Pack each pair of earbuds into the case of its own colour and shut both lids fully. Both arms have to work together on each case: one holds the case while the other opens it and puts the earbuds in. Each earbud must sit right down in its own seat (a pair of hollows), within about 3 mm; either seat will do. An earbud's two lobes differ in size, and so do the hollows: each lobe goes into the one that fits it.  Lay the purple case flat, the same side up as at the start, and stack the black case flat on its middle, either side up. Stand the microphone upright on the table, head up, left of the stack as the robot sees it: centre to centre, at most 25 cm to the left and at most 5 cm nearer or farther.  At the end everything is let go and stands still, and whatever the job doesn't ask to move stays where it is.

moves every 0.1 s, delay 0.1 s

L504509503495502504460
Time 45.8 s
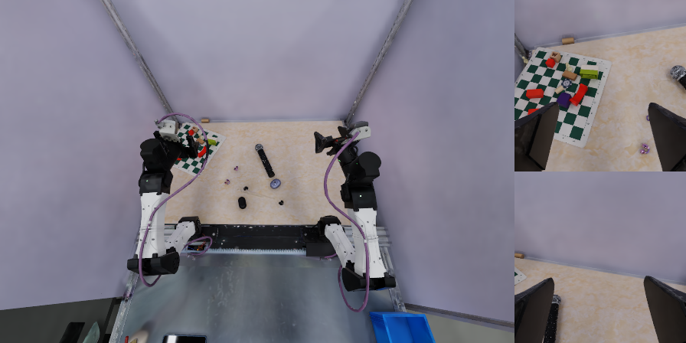C560 R558629367475481595597500525087 L421650377515521597599504483087

L508519506491504507460
L518539511481509516467
L524553515474513524494
L527563516470518530500
L525567515469521534500
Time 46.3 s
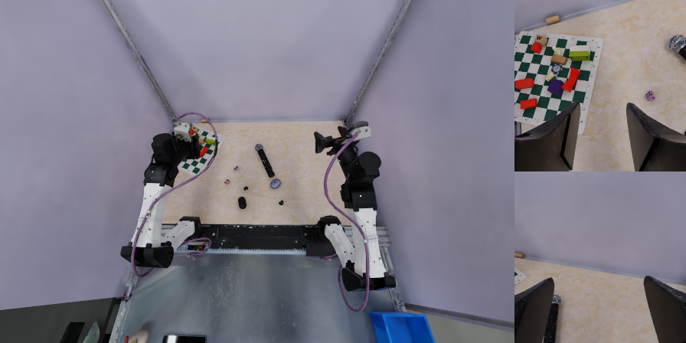C560 R558629367475481595597500525087 L429662380522541588595512471045

L521568512470524535500
L520561510473527535500
L521559511474531534500
L521560511474533533500
L520559511475536531500
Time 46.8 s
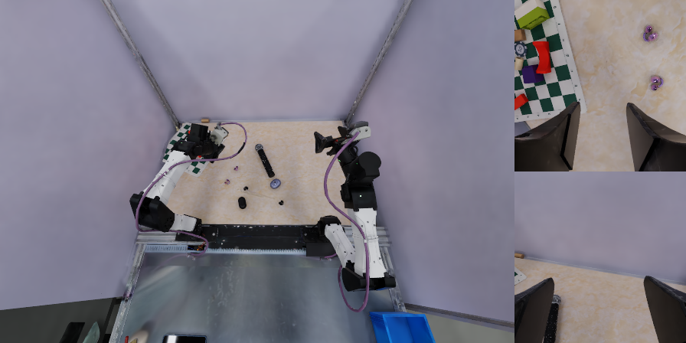C560 R558629367475481595597500525087 L441691386520581555571526435044

L520558511475537530500
L520556510475539528500
L520555510474540527500
L517554508475539524500
L514553505475537523500
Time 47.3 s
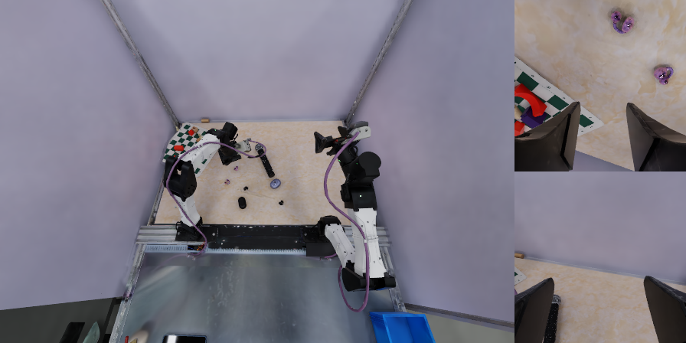C560 R558629367475481595597500525087 L452717393506598519527517405044

L506539499481529517500
L501526497486521512500
L496509494491513507500
L496497496495507504500
L496494498497504502500
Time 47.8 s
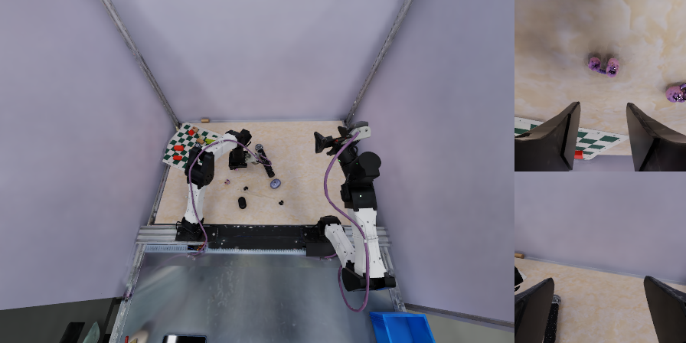C560 R558629367475481595597500525087 L456732394492600502497502400044

L496496496497503502500
L496497495496503502500
L496497495496502502500
L497497496497502502500
L498498497
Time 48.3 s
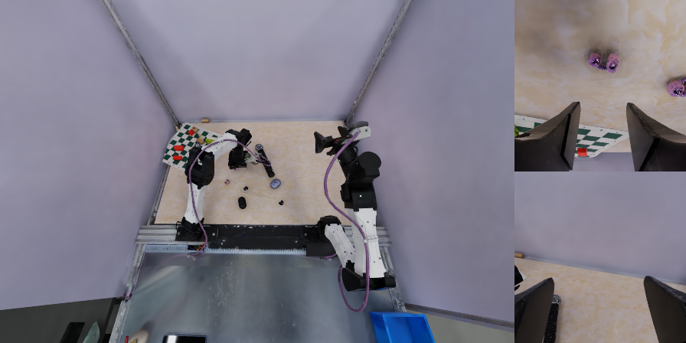C560 R558629367475481595597500525087 L456731394491600501494501400044

L498501497
L499502498
hold
hold
hold
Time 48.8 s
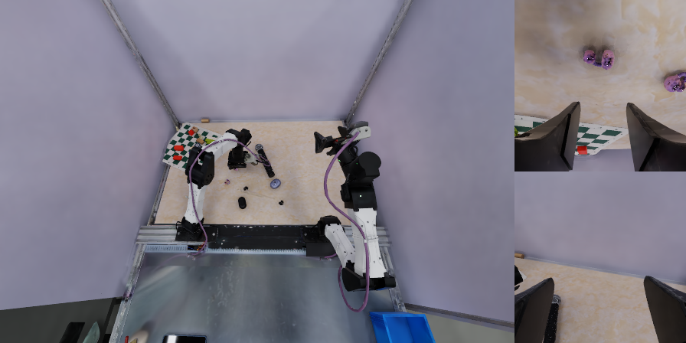C560 R558629367475481595597500525087 L455731393490599499493499400044

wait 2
L505504501
L509507502
L514513503500499499500
L516515504
L517514504502498499500
L514510504502497498500
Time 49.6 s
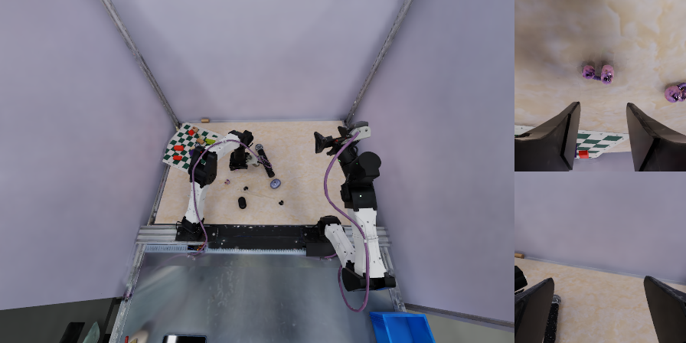C560 R558629367475481595597500525087 L457735393488599497492496400044

L511508505503496498500
L508507506503496498500
L507508505503497498500
L506509505503497498500
L506507504502497498500
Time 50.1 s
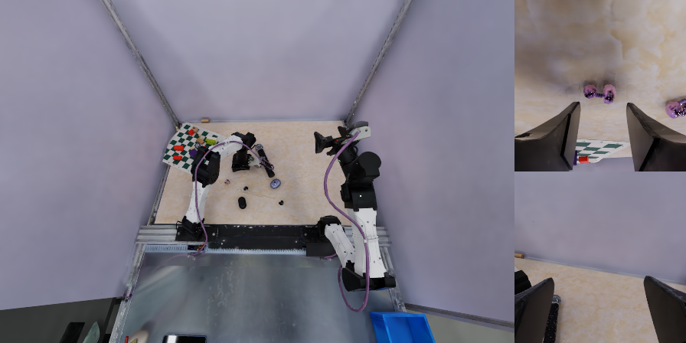C560 R558629367475481595597500525087 L459738393489599497492496400044

L505508502502497498500
L504509501501497499500
L504508500501498499500
L503507499
L503506499
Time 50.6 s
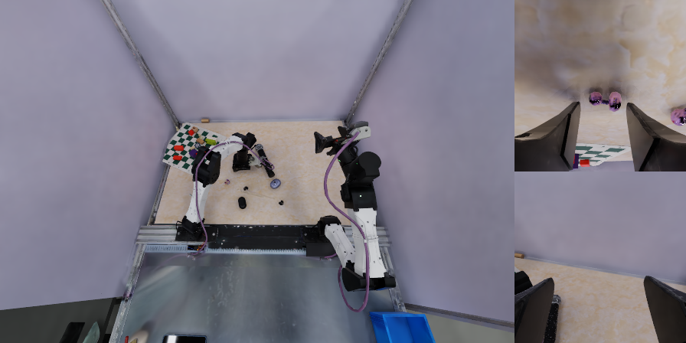C560 R558629367475481595597500525087 L460739394489599499493498400044

L502504498
L502504498
L502504498
L501504498
L500504498
L500503498
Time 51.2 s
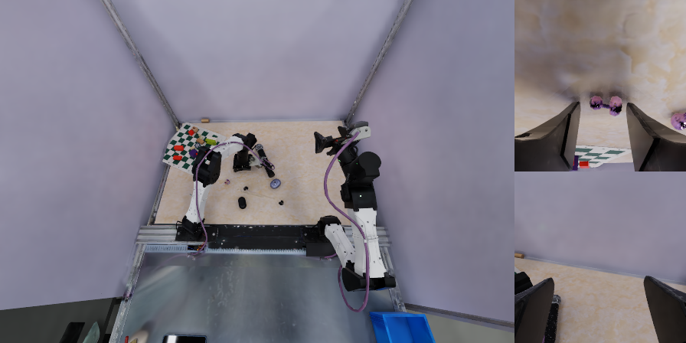C560 R558629367475481595597500525087 L461740394490599499494498400044

hold
hold
hold
hold
L500500500500500499480
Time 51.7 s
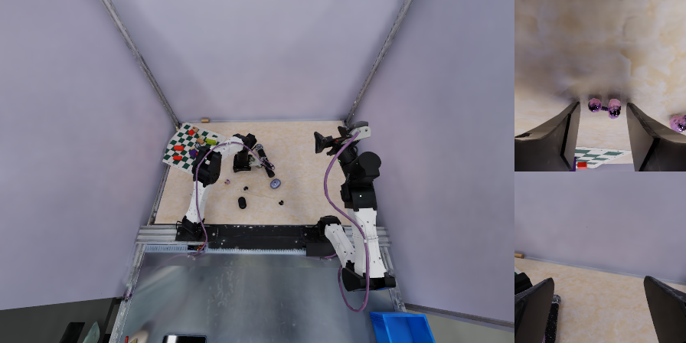C560 R558629367475481595597500525087 L461741394490599499494499400044

L500500500500500499480
L500499500500500499486
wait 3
L507492497500500497506
L514486495500500494500
L527470489500499487500
L541455484500499481500
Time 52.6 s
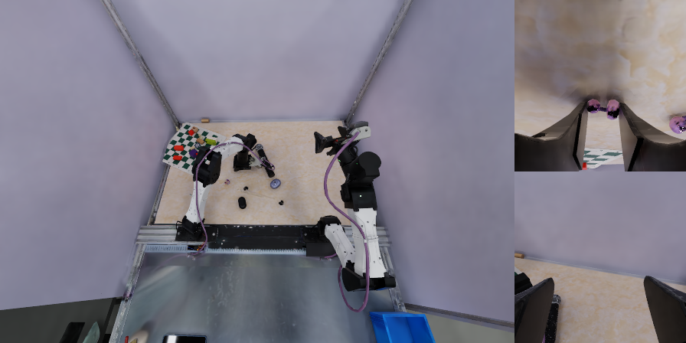C560 R558629367475481595597500525087 L461741394491600499495498400029

L554446480504498475500
L559441479507497473500
L563451478511494471500
L565466478513492470500
L569479480514490469500
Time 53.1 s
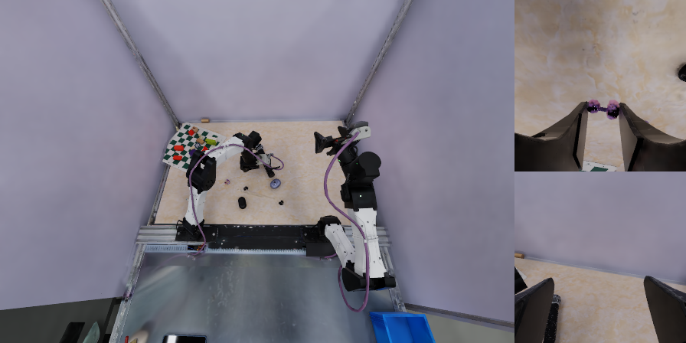C560 R558629367475481595597500525087 L479728384516599502496502400029

L573482485515490467500
L577478491515490464500
L578473495515490461500
L579468497513492459500
L579465497512493458500
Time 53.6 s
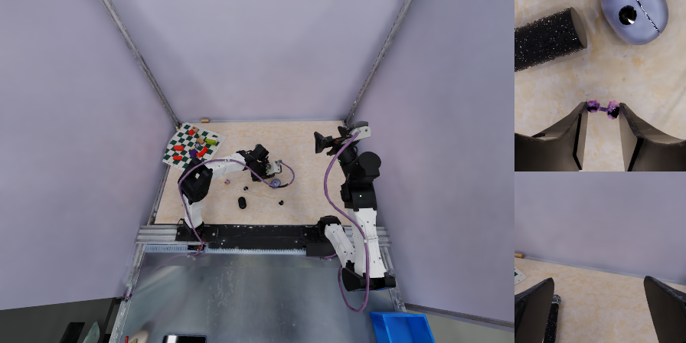C560 R558629367475481595597500525087 L499730371544589512506511401029

L580463497510495458500
L579461495509497458500
L579458494507499457500
L578458493506501457500
L577460491504503458500
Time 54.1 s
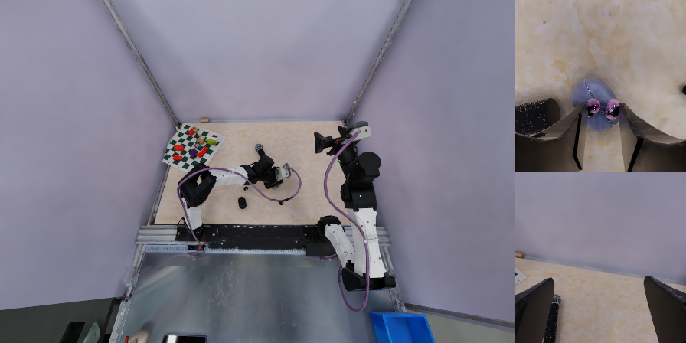C560 R558629367475481595597500525087 L522728363573566517514511402029

L575466489502504459500
L574470485499507460500
L573467483498509459500
L567469484498509461500
L562468487499509463500
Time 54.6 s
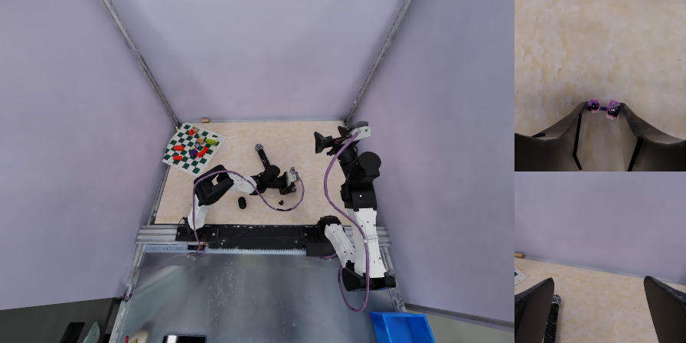C560 R558629367475481595597500525087 L545729354593537509509501400029

L546474495502506469500
L532483501504504475500
L518493505505501481500
L513500507505500485500
L511497508505499487500
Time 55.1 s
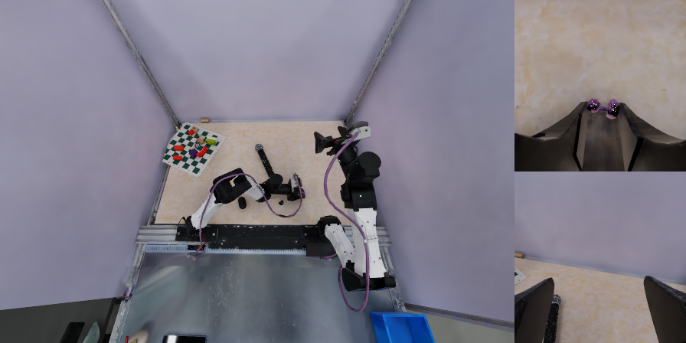C560 R558629367475481595597500525087 L555736349598518501502494400029

L509494508505499488500
L507496507504499492500
L505498507503499494500
L505498507502498496500
L504498507502498497500
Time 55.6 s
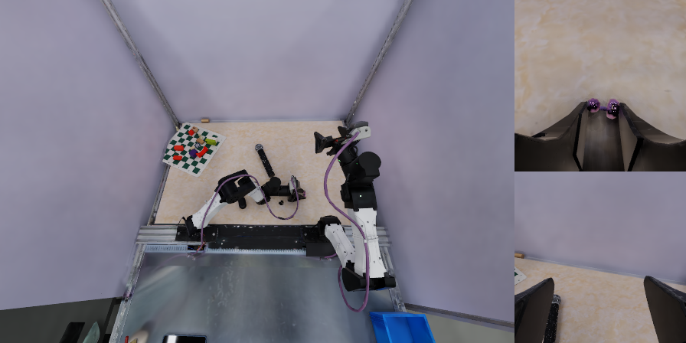C560 R558629367475481595597500525087 L556737349600510500501498400029

L504498507501498497500
L504499507501498498500
L504499507501498498500
L504499507
L504498507
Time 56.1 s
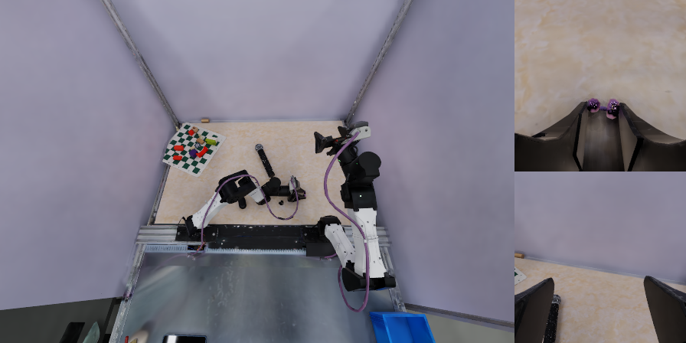C560 R558629367475481595597500525087 L557737349600509500501498400029

L502498506
L501499505
L500499504
L500499504
L500499503
L500499503
L500499503
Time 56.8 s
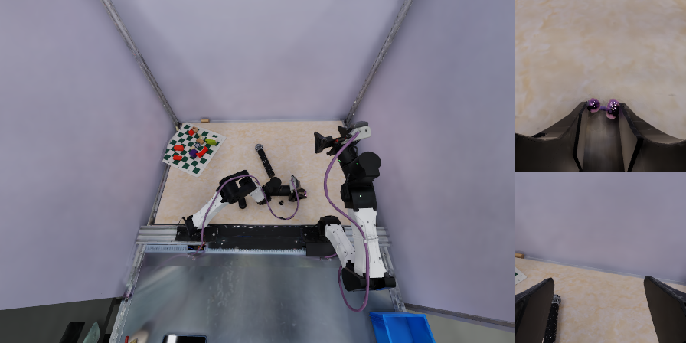C560 R558629367475481595597500525087 L558737350600508501501499400029

L500499502
L499499502
L499499501
hold
hold
hold
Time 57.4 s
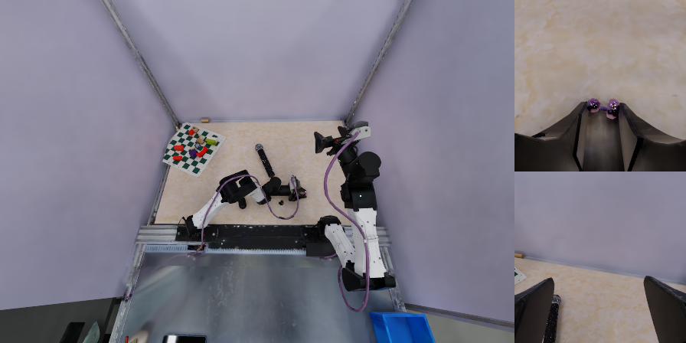C560 R558629367475481595597500525087 L558737351600508502502499400029

hold
L500499498
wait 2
L498499499
L496499499
L490499499500500500515
L484499499500500500515
L479493498500500499512
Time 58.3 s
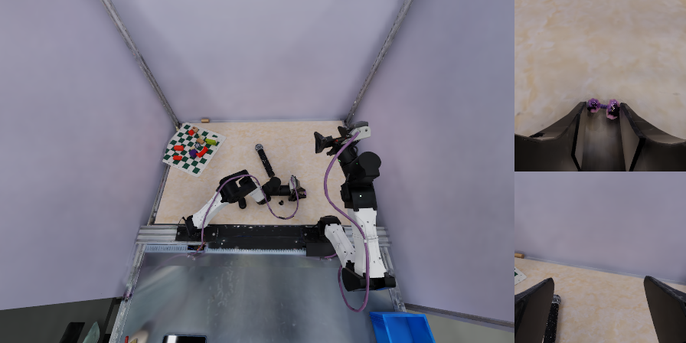C560 R558629367475481595597500525087 L557737351600508502502499400037

L476489499
L478475499
L483460498
L478453500501498505500
L471448503503495508500
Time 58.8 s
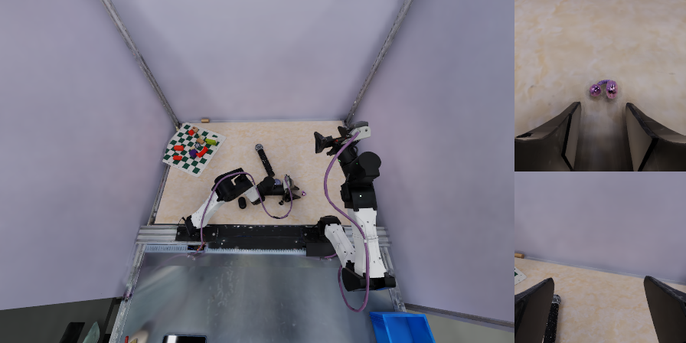C560 R558629367475481595597500525087 L549735352599510504505497400043

L450461508505490517500
L434479514507486525500
L424499517506484532500
L421511516505485535500
L421517513503488537500
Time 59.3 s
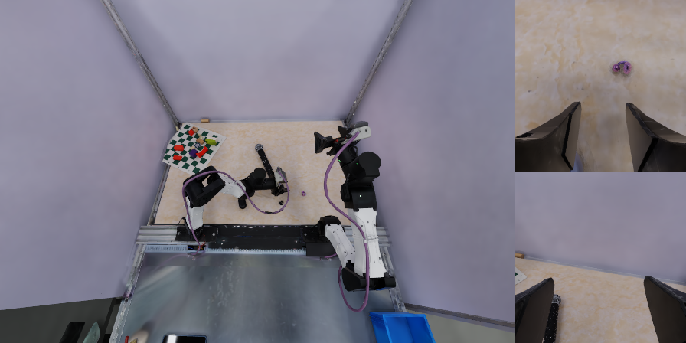C560 R558629367475481595597500525087 L530721356594529519518504402043

L420520510502490538500
L418521509500492539500
L416519507498494540500
L414515507496497540500
L415508508495499540500
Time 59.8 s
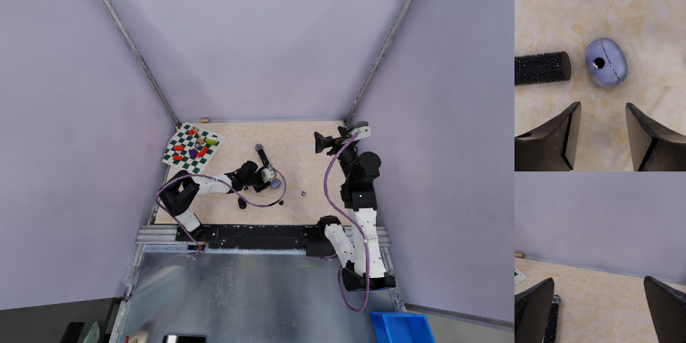C560 R558629367475481595597500525087 L503726363571564531528515405043

L412503508493502540500
L408502506490505541500
L402502504486508541500
L399504502481511542500
L402510498477513540500
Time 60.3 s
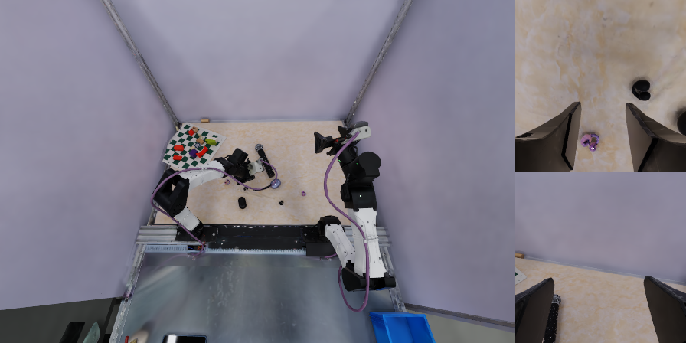C560 R558629367475481595597500525087 L472726372535590527524519405043

L407513493473515537500
L431513486477514527500
L453510485482513518500
L476504485488511510500
L489499488492509506500
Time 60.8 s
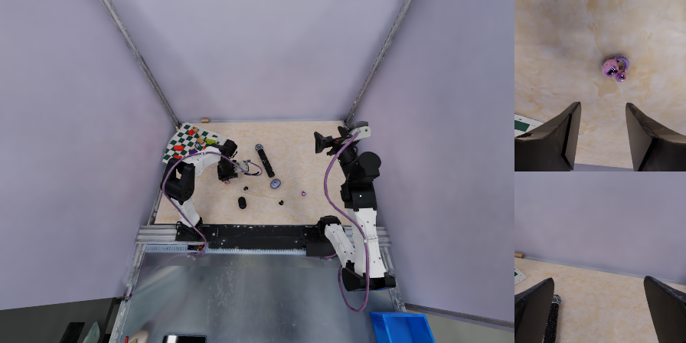C560 R558629367475481595597500525087 L445731374503600504512504401043

L495497492495506503500
L497497494496504502500
L497497494497503502500
L498497494497503501500
L498498495497502501500
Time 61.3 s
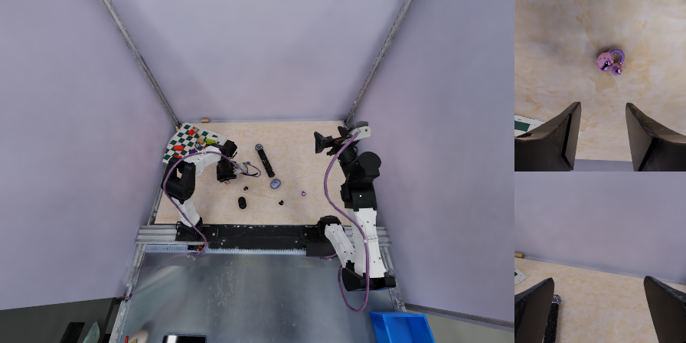C560 R558629367475481595597500525087 L443731373500600501507501400043

L499498496
L500499498
hold
hold
hold
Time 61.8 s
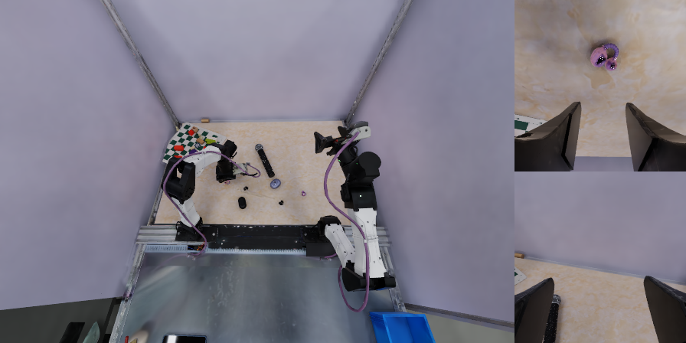C560 R558629367475481595597500525087 L443730372499600499505499400043

hold
L501495500500498500500
L501490500500496500500
L501486500500484500500
L501485500500473500500
L501490498500460500500
L500495497499451500500
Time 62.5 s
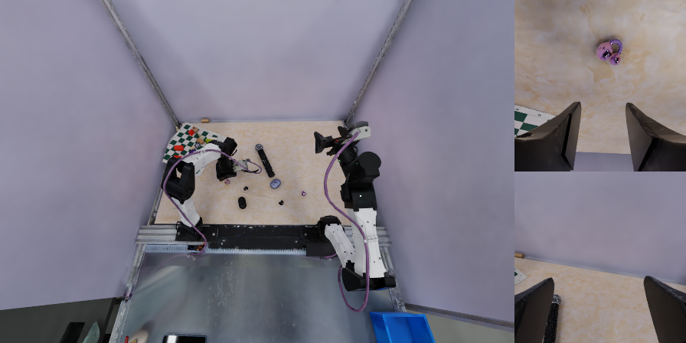C560 R558629367475481595597500525087 L444726374500600500520500402043

L500500495498446500500
L501501496498443500500
L502500497499442500500
L503499498500441500500
L504499498500441500500
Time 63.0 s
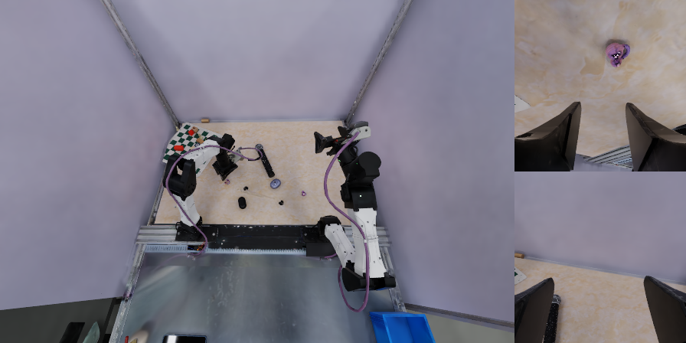C560 R558629367475481595597500525087 L443726373499600499568500427043

L505499499500441500500
L505500500500441500500
L505500500501440499500
L505500501501440499500
L505500501501440499500
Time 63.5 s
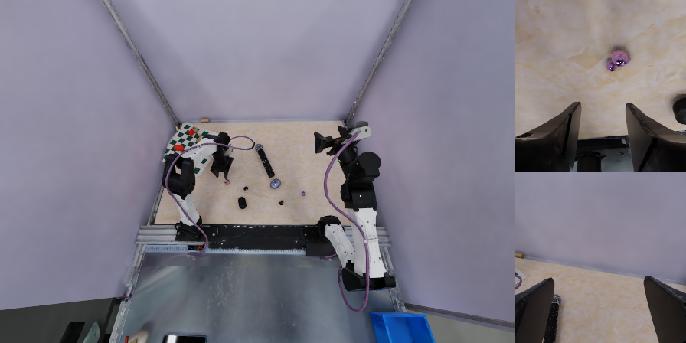C560 R558629367475481595597500525087 L444726373499600498599501483043

L505500499500441500500
L505500498500441500500
L505498498501441500500
L504497499502441500500
L503500501503447500500
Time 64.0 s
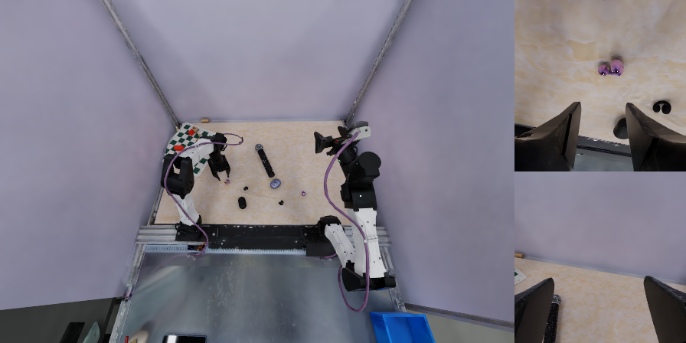C560 R558629367475481595597500525087 L445727372498600495589504546043

L502504503504453499500
L502510504504466499500
L501513505504477499500
L501508506505486499500
L501503507505491499500
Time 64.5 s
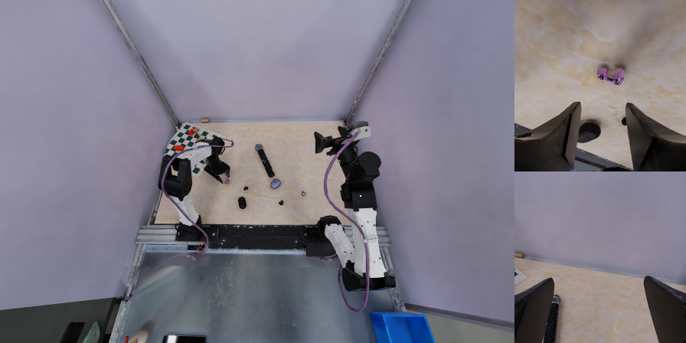C560 R558629367475481595597500525087 L446731371499600495562505578043

L500501505504493500500
L499499503503495500500
L499499502503496500500
L499499501502496500500
L499499501502497500500
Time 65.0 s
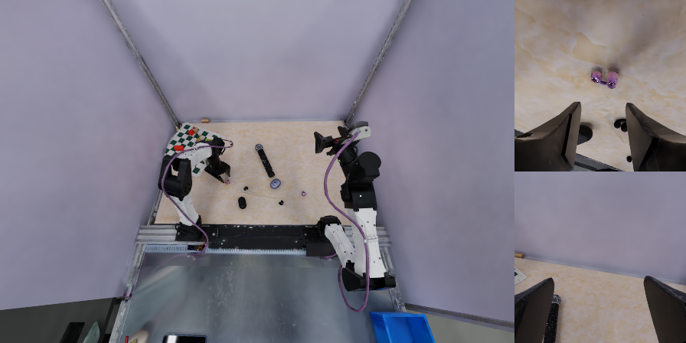C560 R558629367475481595597500525087 L446731372500600496559503581043

L498498501502498500500
L499497502
L499497501
hold
hold
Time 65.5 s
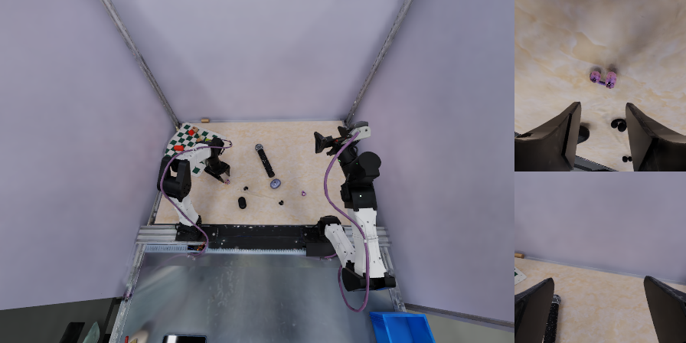C560 R558629367475481595597500525087 L446731373500600498557501582043

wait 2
L500508499
L501514499500502501500
L501514499
L501516500
L502517501
L502519499499503501500
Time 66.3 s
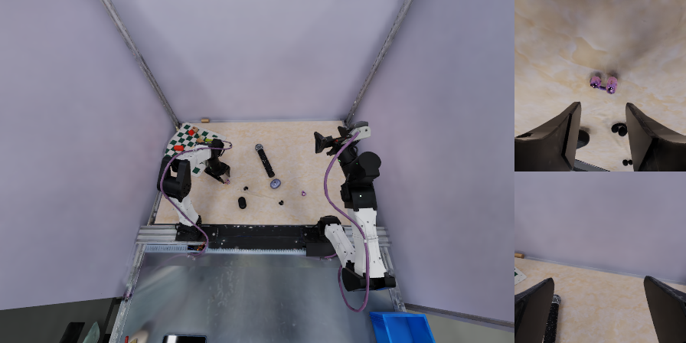C560 R558629367475481595597500525087 L446733373501600499557500582043

L502519498498503501500
L502520498498503501500
L502518498497503501500
L502518497497503501500
L502518498497503501500
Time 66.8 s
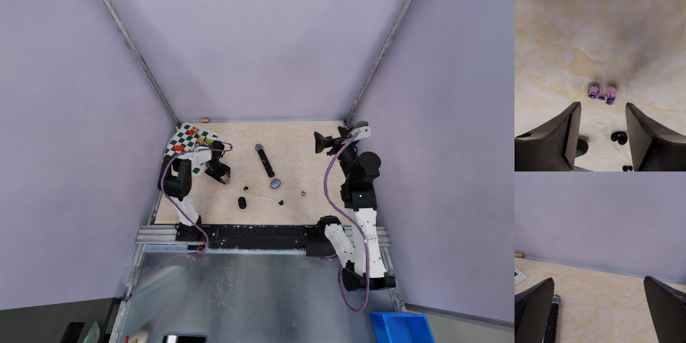C560 R558629367475481595597500525087 L446736373501600500557499582043

L502516497498503501500
L502514496497503501500
L502512496497503501500
L502510497497503501500
L502510497497503501500
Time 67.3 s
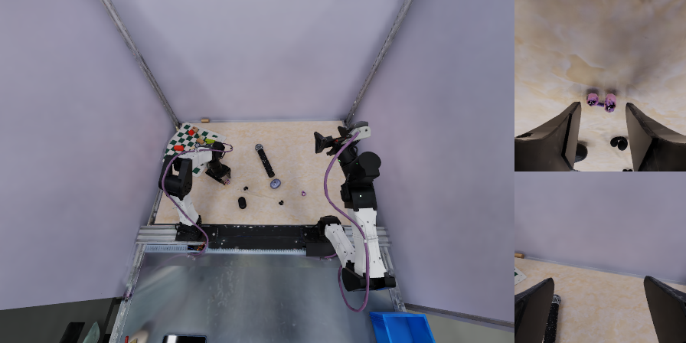C560 R558629367475481595597500525087 L446738373501600500557499582043

L502510497497503501500
L502508497498503501500
L501504499
hold
hold
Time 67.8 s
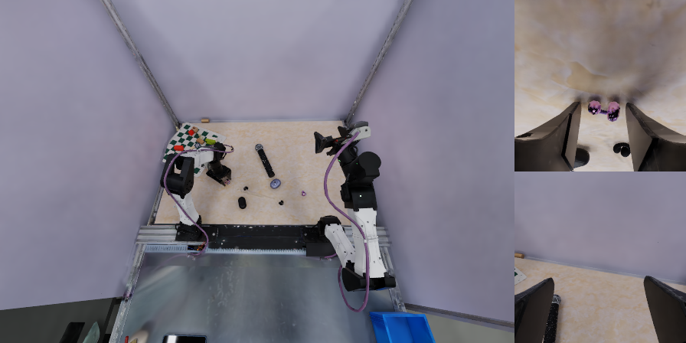C560 R558629367475481595597500525087 L446741372500600498558502582043

hold
hold
L500499500500500500482
L500499500500500500482
L500499500500500500486
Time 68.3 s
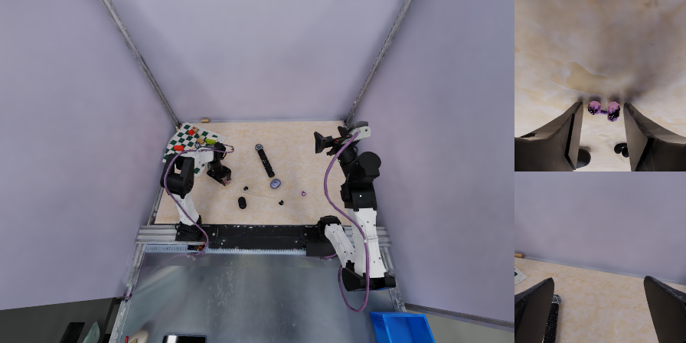C560 R558629367475481595597500525087 L446741372500600498559502581034

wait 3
L501490500500500500506
L502481500500501500500
L508473502500511500500
L515466504501521500500
L524471504501536499500
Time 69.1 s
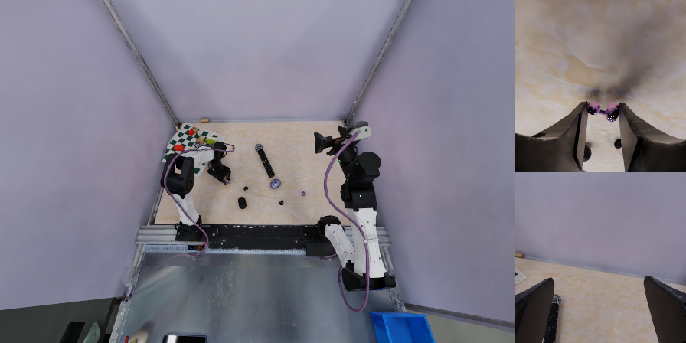C560 R558629367475481595597500525087 L448737374500600499564501577029

L529480500500546500500
L530492496498552501500
L529500495496555502500
L528502496496556502500
L528499500498557501500
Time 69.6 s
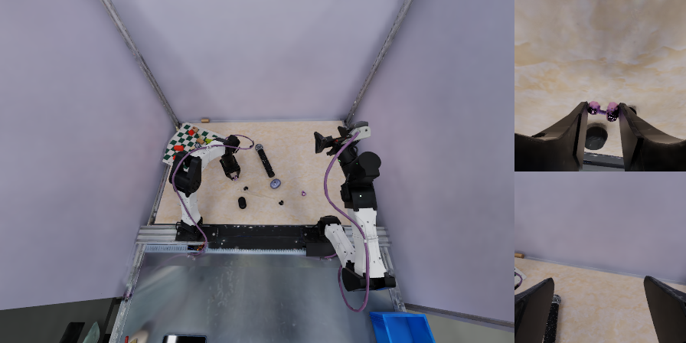C560 R558629367475481595597500525087 L461732375500600500594500534029

L528499501499557501500
L528500501499556501500
L520508501498545501500
L513515500498535501500
L503519499498521501500
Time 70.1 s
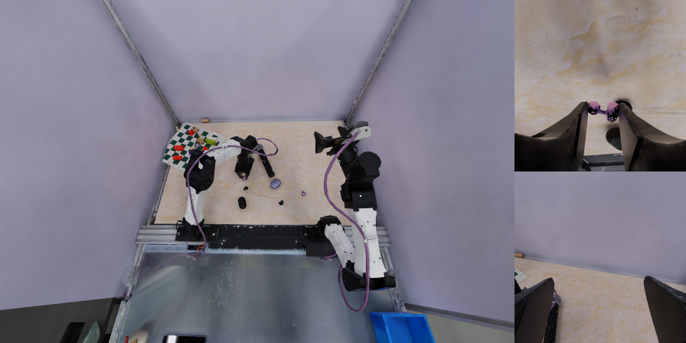C560 R558629367475481595597500525087 L473734375500600500595500470029

L499520502499512500500
L499516502500506500500
L500515502
L500512501
L500509500
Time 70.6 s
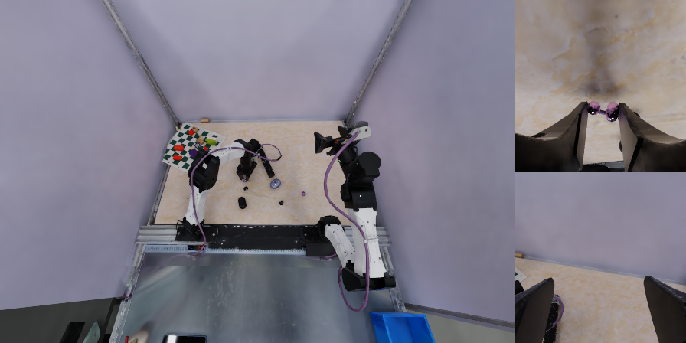C560 R558629367475481595597500525087 L473739375498600499590501456029

L499507500
L499506499
L499506499
L499505499
L499505498
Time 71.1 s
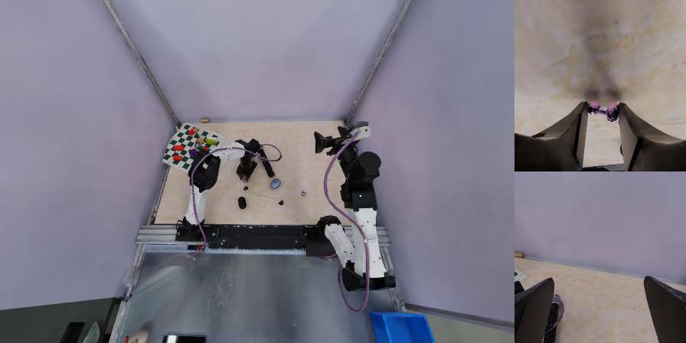C560 R558629367475481595597500525087 L473740375498600499590501456029

L500504499
L500502499
hold
hold
hold
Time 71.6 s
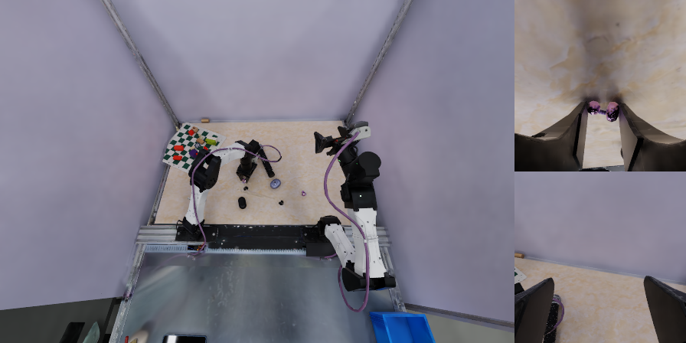C560 R558629367475481595597500525087 L473741375498600499590501456029

L500499500500500499515
L500499500500499499515
L500499500500499499512
hold
L501498501
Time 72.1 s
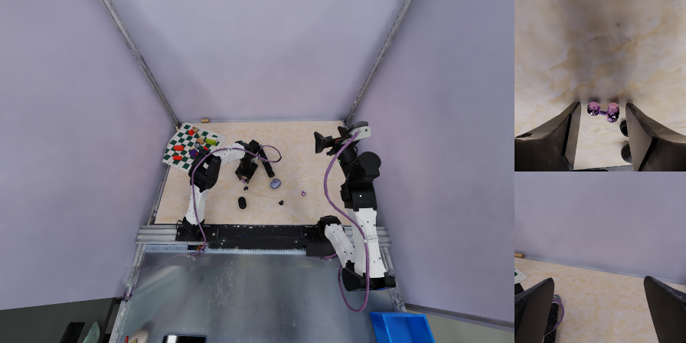C560 R558629367475481595597500525087 L473741375498600498590501456043

L501498501
L501490501
L500482501
L500462501
L501441503
L506431503501507498540
L509430499500514497540
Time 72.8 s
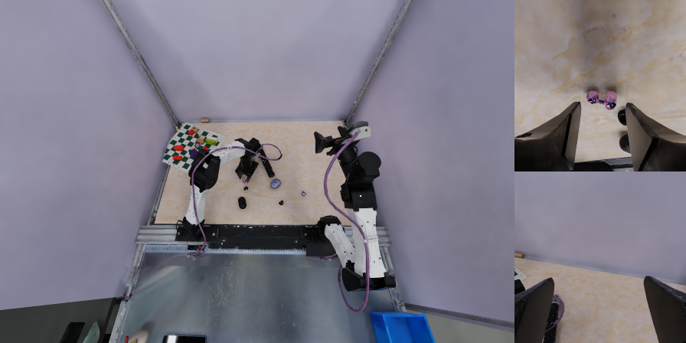C560 R558629367475481595597500525087 L475733376499600499590500455053

L515448490499529496529
L521466483496541495500
L527480479496551494500
L532486481496555492500
L532492486497557491500
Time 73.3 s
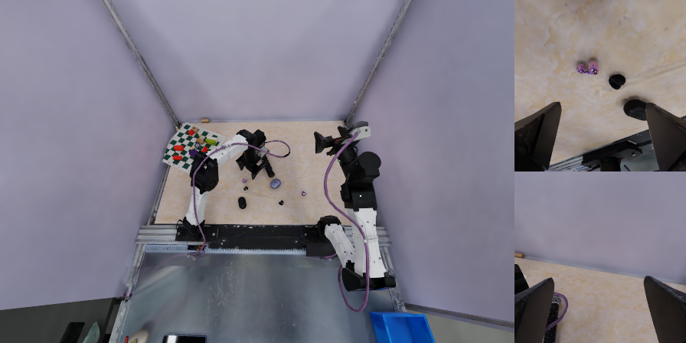C560 R558629367475481595597500525087 L482720374505600497563494423083

L532498488497557491500
L532500489498558490500
L534499488499558489500
L535498488500558488500
L536497488500558487500
